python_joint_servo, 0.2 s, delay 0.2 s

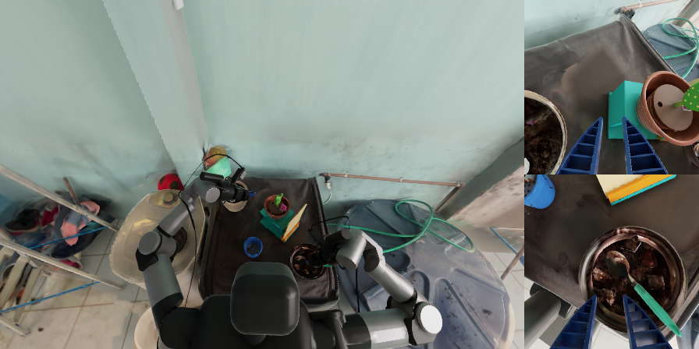R joints -19 -83 -15 -136 -104 91 -65, 278 -235 137, 21 30 -93, 50 -85 -16, 29. L joints -87 56 -51 -74 102 59 85, 567 37 224, 41 -65 -64, -60 -72 35, 21. Camera -51 -15 1063, 67 0 -75, 2 -100 1
right.servo_j([-0.323, -1.455, -0.270, -2.371, -1.810, 1.594, -1.140])
right.gripper.move(0.029)
left.servo_j([-1.515, 0.972, -0.889, -1.289, 1.784, 1.037, 1.479])
left.gripper.move(0.021)

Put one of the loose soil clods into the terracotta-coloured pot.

right.servo_j([-0.293, -1.501, -0.191, -2.395, -1.794, 1.567, -1.132])
right.gripper.move(0.031)
left.gripper.move(0.022)
